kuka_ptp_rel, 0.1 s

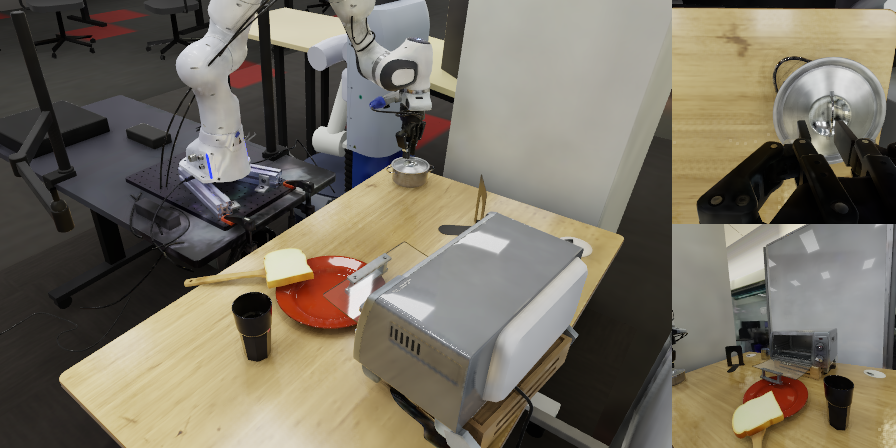R joints 19 28 25 -124 -22 149 63, 384 403 106, -2 1 -100, 5 100 1, 28. Camera 1080 -918 808, -50 67 -55, 80 59 -1

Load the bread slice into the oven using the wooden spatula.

PTP_REL {A1 -2.92, A2 -2.82, A3 0.74, A4 -3.94, A5 1.58, A6 1.54, A7 -4.70}
GRIP(28.1)
